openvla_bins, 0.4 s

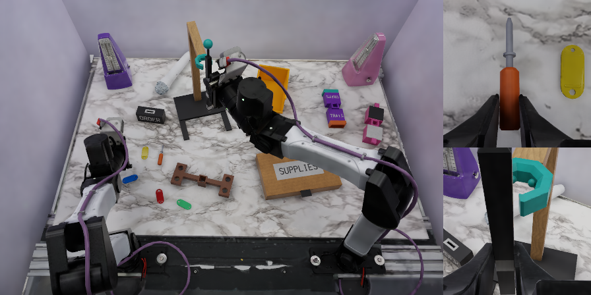R -31 -175 820, -52 -74 43, 85 -44 28, 12. L -306 16 991, -6 -46 88, 100 -4 4, 13. Camera 936, 1 -50 -87

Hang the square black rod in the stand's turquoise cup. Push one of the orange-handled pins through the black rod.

129 128 128 128 128 128 0 128 128 128 128 128 128 0
